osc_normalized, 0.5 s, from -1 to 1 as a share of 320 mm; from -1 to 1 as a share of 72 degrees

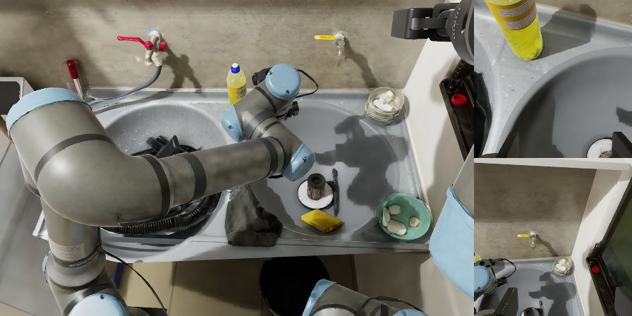R 260 -229 729, 80 -18 -57, -14 -98 11, 87. L 588 -29 158, 42 8 -90, 24 -97 3, 87. Camera -109 -12 996, 55 7 -83, 6 -100 -5

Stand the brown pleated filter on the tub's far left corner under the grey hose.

[0.000, 0.000, 0.000, 0.000, 0.000, 0.000, -0.99, -0.135, -0.375, -0.497, -0.006, -0.037, 0.056, -0.99]
